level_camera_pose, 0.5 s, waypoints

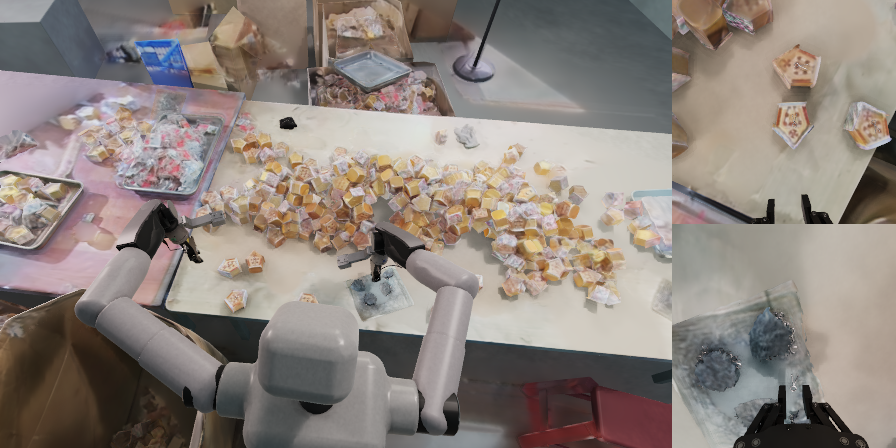R 169 1247 602, 0 100 0, -6 0 100, 17. L -453 1131 618, 11 99 4, 39 -1 -92, 29. Camera 1276, 2 83 56, 100 -2 0
R542812401500600500494500600017 L387783404511599504539499408029

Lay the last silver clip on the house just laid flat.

R542814401500600500500500600017 L387783404511599504539499408030
